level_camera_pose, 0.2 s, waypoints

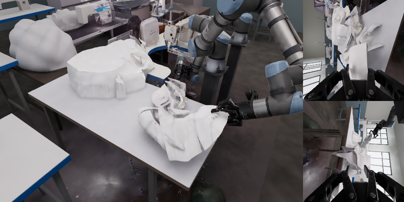R 192 781 1268, -20 11 -97, 5 -99 -12, 54. L 292 606 690, -73 55 39, 52 83 -20, 53. Camera 810, 0 61 80, 100 -1 0
R548695567480511403505401488054 L573651422427555539552583480053

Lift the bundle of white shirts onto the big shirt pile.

R548694561481510402506401489054 L573651422427556540552583481022
